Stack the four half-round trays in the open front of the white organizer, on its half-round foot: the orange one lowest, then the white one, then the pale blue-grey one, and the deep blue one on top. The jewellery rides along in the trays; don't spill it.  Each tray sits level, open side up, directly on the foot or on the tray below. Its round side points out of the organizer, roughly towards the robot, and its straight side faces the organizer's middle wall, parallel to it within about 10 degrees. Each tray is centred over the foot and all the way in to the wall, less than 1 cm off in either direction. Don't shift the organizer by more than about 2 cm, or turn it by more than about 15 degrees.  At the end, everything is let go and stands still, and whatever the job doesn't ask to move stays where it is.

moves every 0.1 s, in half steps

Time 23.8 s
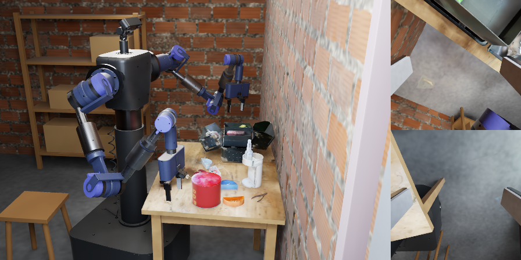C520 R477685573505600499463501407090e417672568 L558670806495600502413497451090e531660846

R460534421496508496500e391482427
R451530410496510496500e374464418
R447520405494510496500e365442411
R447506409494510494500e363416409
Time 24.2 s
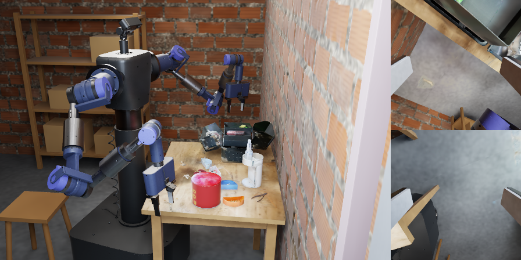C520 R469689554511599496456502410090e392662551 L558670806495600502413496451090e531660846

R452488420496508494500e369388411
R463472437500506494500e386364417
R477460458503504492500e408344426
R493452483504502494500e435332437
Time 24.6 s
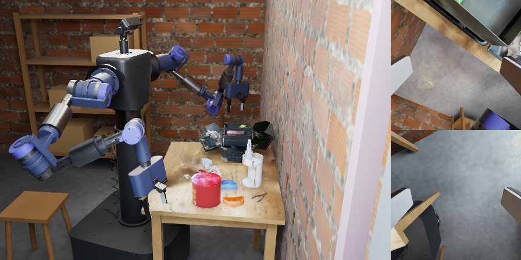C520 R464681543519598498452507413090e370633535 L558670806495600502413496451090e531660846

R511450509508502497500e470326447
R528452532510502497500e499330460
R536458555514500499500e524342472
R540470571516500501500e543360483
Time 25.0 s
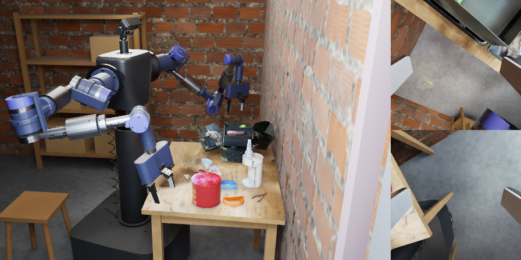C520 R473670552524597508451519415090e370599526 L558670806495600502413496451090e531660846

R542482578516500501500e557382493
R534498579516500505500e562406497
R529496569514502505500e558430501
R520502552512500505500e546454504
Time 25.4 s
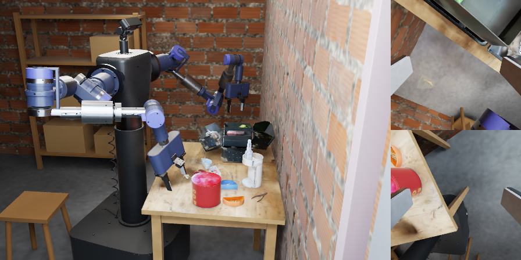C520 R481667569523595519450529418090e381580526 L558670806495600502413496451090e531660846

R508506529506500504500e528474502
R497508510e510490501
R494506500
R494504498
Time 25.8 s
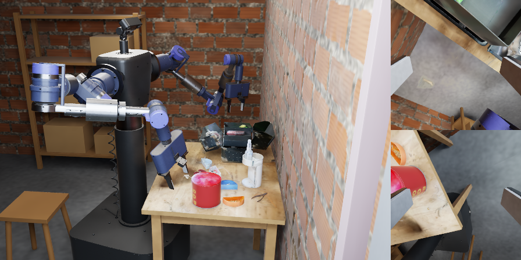C520 R483667571522595521449529419090e385577526 L558670806495600502413497451090e531660846

R494506498
R494506498
R494506498
R496504498
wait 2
R502502496e504496500
R513500485500508506500e522484502
R528500474499516512500e548468506
R545502467499520514500e571456512
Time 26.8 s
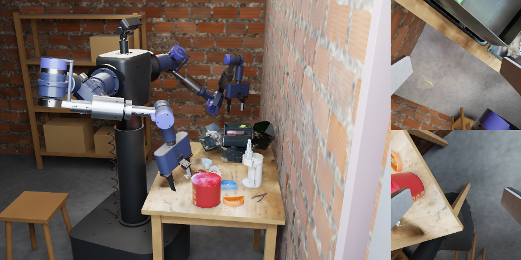C520 R487668567518597519441526424090e393573527 L558670806495600502413497451090e531660846

R561506471501524518500e597452520
R578510482500528520500e622456530
R594520500500530520500e639468541
R609534523503530518500e654488552
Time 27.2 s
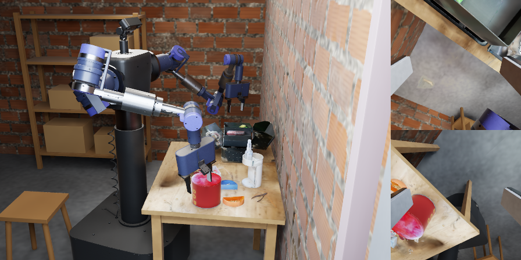C520 R505670565508598517422517440090e419566535 L558670806495600502413497451090e531660846

R616550549507530519500e661512565
R616566580509528519500e663536575
R610582605511528517500e654560585
R598596626515526517500e637580591
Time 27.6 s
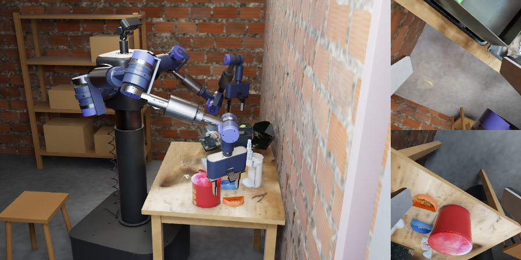C520 R531685583500597524409510461090e451574551 L558670806495600502413497451090e531660846

R581602639517524517500e619592594
R561600643517522515500e595596590
R541592634517518513500e572592582
R527580615515516511500e551580570
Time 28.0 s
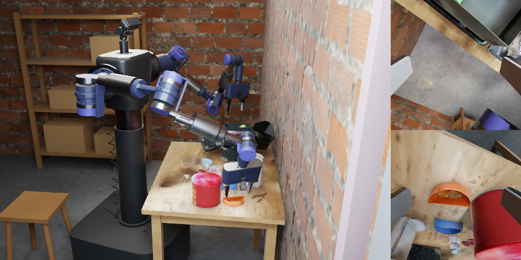C520 R543704611495593536403504477090e470592568 L558670806495600502413497451090e531660846

R515560587511512509500e534562555
R506534553506506506500e517536533
R500514520e507514513
R500502504
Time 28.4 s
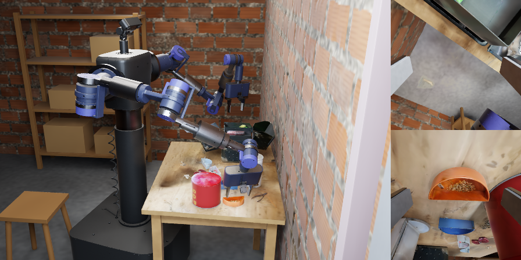C520 R545711621493591540402501481090e475601576 L558670806495600502413497451090e531660846

hold
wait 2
R500524500500494500500e505522512
R500566502500484500500e513560537
R496574506500484500500e513566543
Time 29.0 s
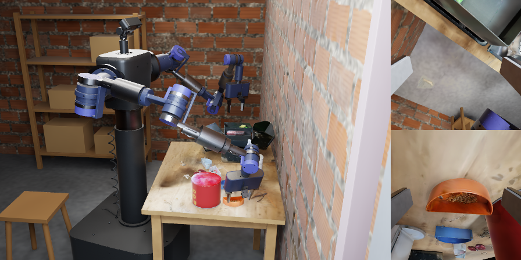C520 R545719621491591540403501475090e476606579 L558670806495600502413497451090e531660846

R493538507500494502500e506532521
R498508504
hold
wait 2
R498504500500502500500e496500494
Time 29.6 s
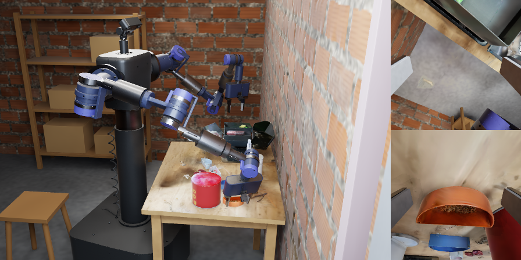C520 R544722621489591539404500473090e476610582 L558670806495600502413497451090e531660846

R496512500500508500500e493502487
R498514500502508500500e493502487
R498508498e496500494
hold
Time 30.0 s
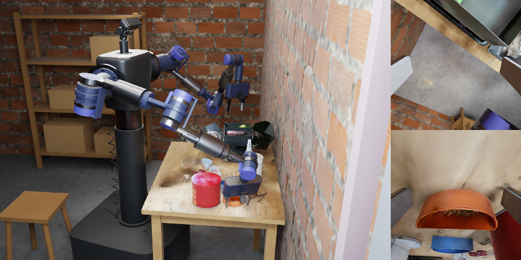C520 R544724622491591541403500477090e476611581 L558670806495600502413497451090e531660846

hold
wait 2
R497500508
R497502514500498500500
R497502514
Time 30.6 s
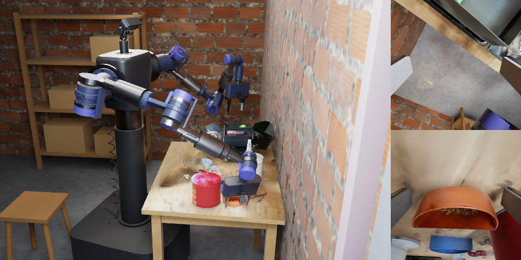C520 R543724623491591541403500476090e476611581 L558670806495600502413497451090e531660846

R497502512500498500500
R497502508
R500500504498498500495
R500500502498498500495
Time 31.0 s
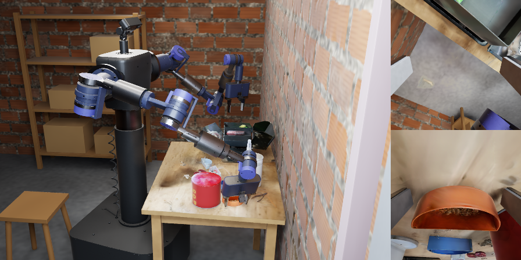C520 R543724625490591540403500475089e476610581 L558670806495600502413497451090e531660846

R500500500500500500495
R500500498500500500495
R500500500500500500495
R500478500500500500507
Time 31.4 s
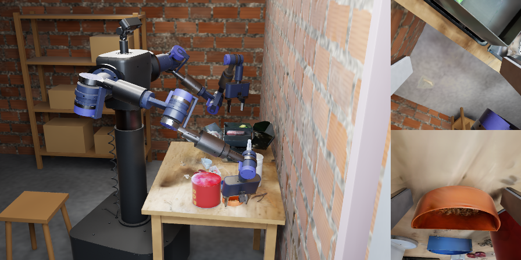C520 R543724625490591540403500475089e476610581 L558670806495600502413497451090e531660846

R500456500
R502470498
R502492498
hold
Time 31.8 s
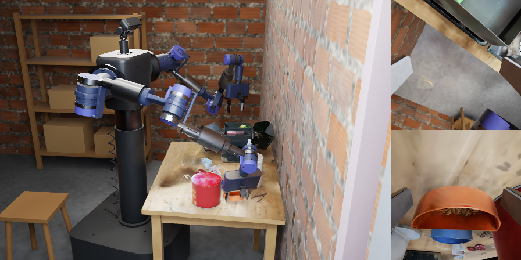C520 R544718625491591540403501475089e476605580 L558670806495600502413497451090e531660846

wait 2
R506486500500494498500e502494502
R522452506498476494500e512482521
R535412509499458490500e523466542
R541382515499450488500e526454556
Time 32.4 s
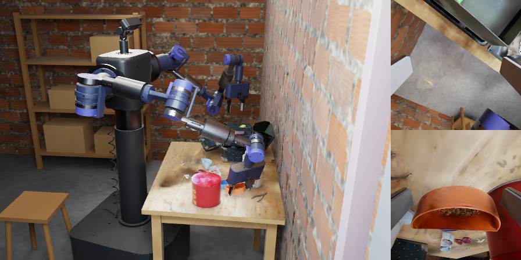C520 R548706626486592537412505453089e479601586 L558670806495600502413497451090e531660846

R537372517497450488500e523452558
R525388516499458492500e518458552
R513428511500474496500e511474537
R506470506500490498500e505490514
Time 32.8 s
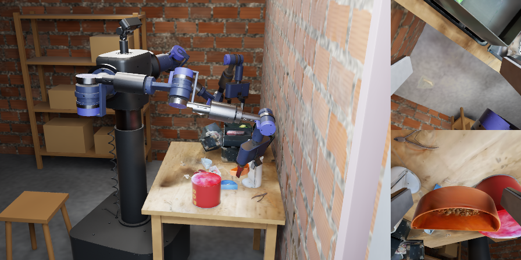C520 R552686628483593532427510432089e482594595 L558670806495600502413497451090e531660846

R500494504
hold
hold
hold
R498502500498498500500e500498502
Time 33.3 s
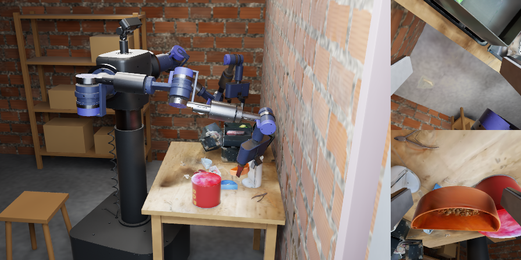C520 R552686628482593531428509431089e483593595 L558670806495600502413497451090e531660846

R494502506498488498500e502496506
R487504513496476498500e503494510
R480506520494466496500e505492516
R476508526494456496500e505488516
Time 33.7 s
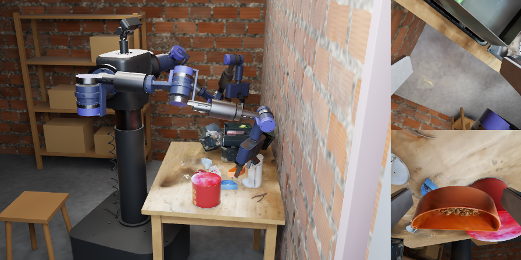C520 R549687631479595524444509418089e483592597 L558670806495600502413497451090e531660846

R472506526492446495500e506488525
R468508528492438495500e504484524
R466506527492432495500e504480526
R466504527490426497500e504478528
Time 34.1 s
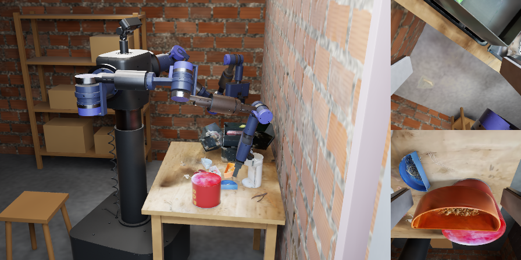C520 R542689637474596507491505401089e484588602 L558670806495600502413497451090e531660846

R468502524490422497500e505478533
R468500524490418499500e504476530
R472498520488416501500e503478534
R476496518488414503500e501476534
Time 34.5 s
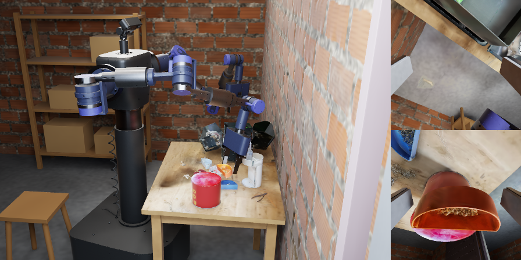C520 R536689641478596483553497415089e485584609 L558670806495600502413497451090e531660846

R479494514488416505500e501476534
R485490515488418505500e499476532
R489488513485420507500e499478532
R493488513483424509500e499480532
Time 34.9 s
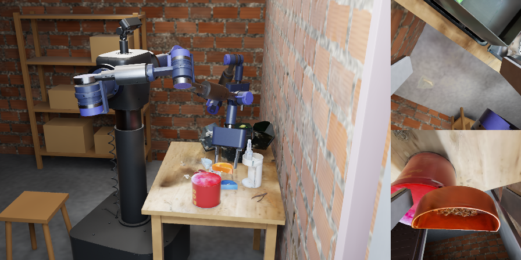C520 R532687645490592463593495463089e485579616 L558670806495600502413497451090e531660846

R495488514483430509500e498482530
R497486512485438509500e498480526
R499486512485444509500e496482522
R501488510487452507500e497486518
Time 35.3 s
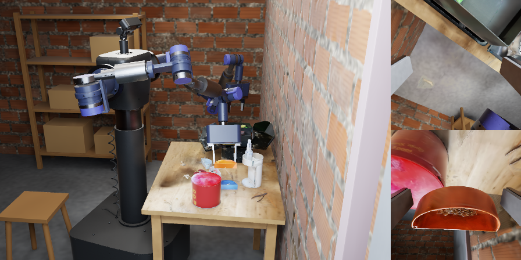C520 R532684647504587452600500509088e484576622 L558670806495600502413497451090e531660846

R499490508490462505500e497488514
R500492506492474503500e497492512
R502496504496486502500e499496508
Re500498504
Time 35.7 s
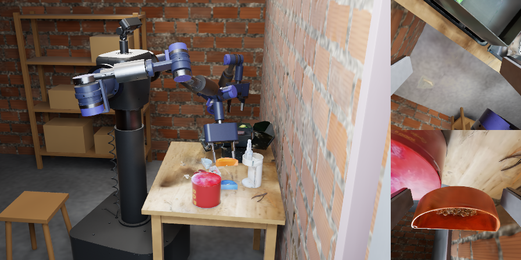C520 R532683649510585449597503525088e484574623 L558670806495600502413497451090e531660846

hold
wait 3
R500502500500498502500e500500502
R504506504502492504500e500502498
R507512507504486504500e500506494
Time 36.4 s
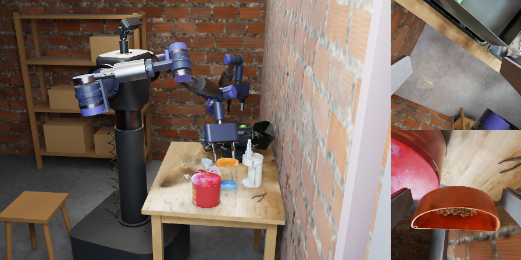C520 R532684649512586450595505530088e484574623 L558670806495600502413497451090e531660846

R509518509505482508500e501508490
R511524511507476511500e503510486
R515530515509470511500e501512482
R519532518511464511500e502512478
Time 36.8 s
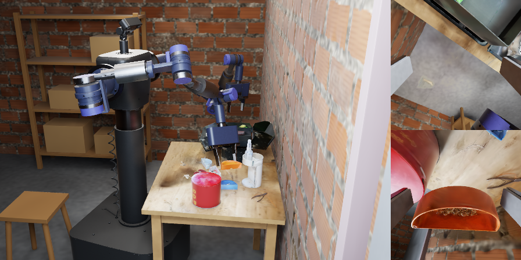C520 R536689652515589458586509550088e484576620 L558670806495600502413497451090e531660846

R518532520511460511500e502514476
R520532522511458511500e502516476
R522534524511456511500e502518476
R522534524511454509500e502518474
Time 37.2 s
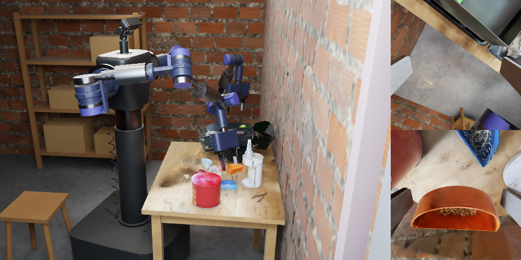C520 R540696658520594472563510577088e485579615 L558670806495600502413497451090e531660846

R522532526511450507500e500518472
R524528526510450505500e500518470
R524526524510450501500e498520472
R522524524508450499500e498518470
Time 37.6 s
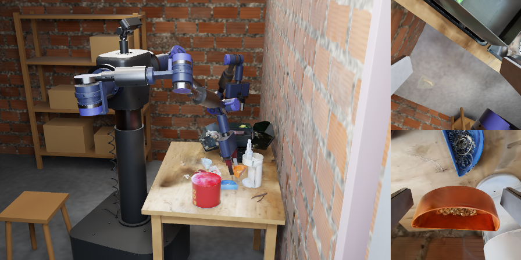C520 R545702664526596488528505596088e485583609 L558670806495600502413497451090e531660846

R520520524506452498500e498518474
R520518524506454496500e498518476
R520514522506458494500e496516474
R518510520504460494500e496514476
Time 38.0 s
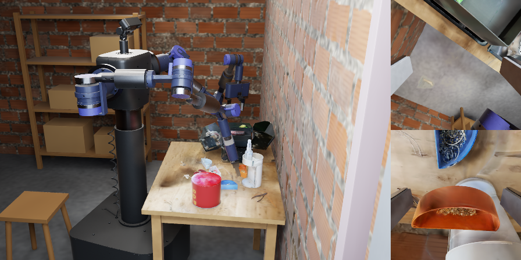C520 R550705669531595502493500600088e484587603 L558670806495600502413497451090e531660846

R517508517505464492500e498514480
R515508515505468492500e498512480
R511506511503474492500e497510484
R509504509500480494500e497508488
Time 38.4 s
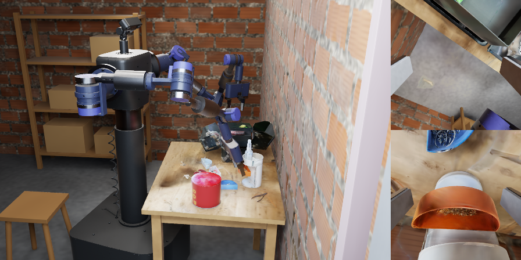C520 R553706673535593512470499595088e484589600 L558670806495600502413497451090e531660846

R507502507500484496500e499506492
R504500504500492498500e498504494
Re500500498
hold
